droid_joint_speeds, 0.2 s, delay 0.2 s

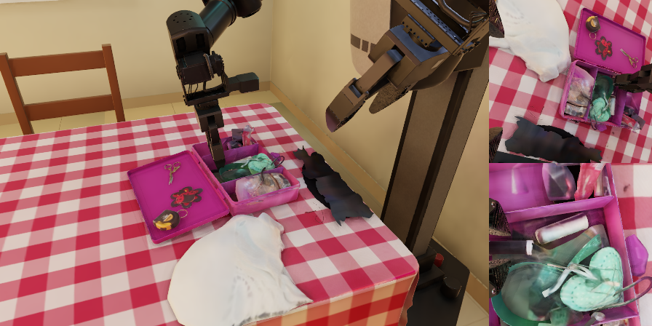R joints -68 -30 85 -73 22 -38 78, 419 -111 39, -14 2 -99, 13 99 0, 25. L joints -120 95 -103 -141 51 59 -57, 330 248 297, 13 -49 -86, -97 -26 1, 91. Camera 675 650 546, -33 -78 -53, -92 40 0

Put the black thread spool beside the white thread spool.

[-0.14, -0.18, -0.09, -0.39, -0.30, 0.14, 0.35, 0.71, 0.00, 0.00, 0.00, 0.00, 0.00, 0.00, 0.00, 0.00]
